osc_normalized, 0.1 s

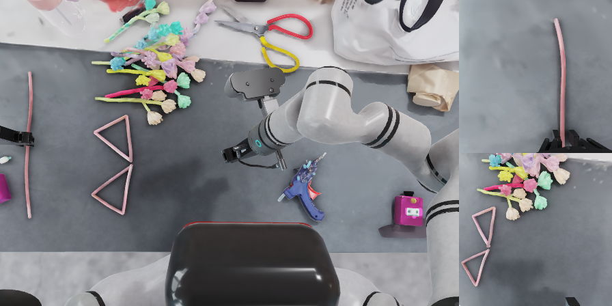R 234 -4 102, -12 35 -93, 29 -88 -37, 0. L 279 476 19, 0 0 -100, 0 -100 0, 19. Camera 143 3 854, 13 0 -99, 0 -100 0

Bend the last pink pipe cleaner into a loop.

[0.000, 0.000, 0.000, 0.000, 0.000, 0.000, 1.00, 0.002, -0.002, -0.015, 0.000, 0.000, 0.000, 0.39]
